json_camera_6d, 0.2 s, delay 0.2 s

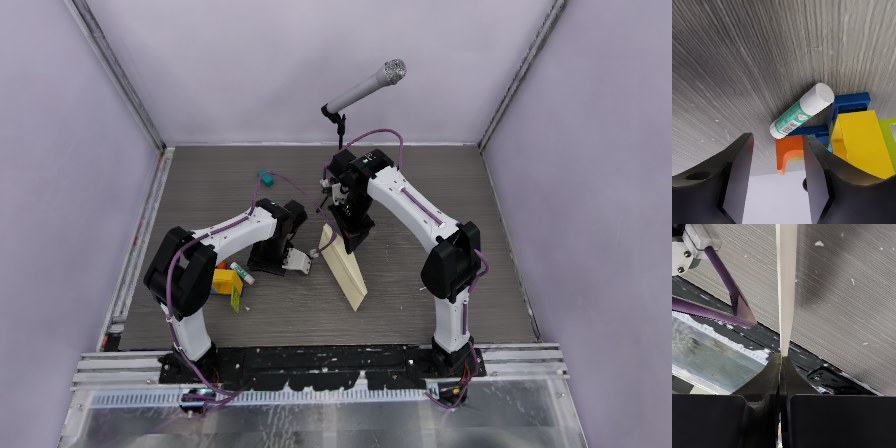R 31 58 873, -27 62 73, 83 -23 50, 1. L -220 107 972, -23 53 82, -18 80 -57, 40. Camera 951, 2 -51 -86
{"right": {"position": [0.031, 0.058, 0.873], "rotation": [-0.481, -0.749, 0.456, 0.833, -0.228, 0.504], "gripper": 0.001}, "left": {"position": [-0.220, 0.107, 0.972], "rotation": [0.956, 0.279, 0.094, -0.179, 0.803, -0.569], "gripper": 0.040}}

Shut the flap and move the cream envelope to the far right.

{"right": {"position": [0.040, 0.059, 0.866], "rotation": [-0.507, -0.736, 0.448, 0.830, -0.276, 0.485], "gripper": 0.000}, "left": {"position": [-0.249, 0.102, 0.972], "rotation": [0.898, 0.432, 0.079, -0.267, 0.680, -0.682], "gripper": 0.040}}
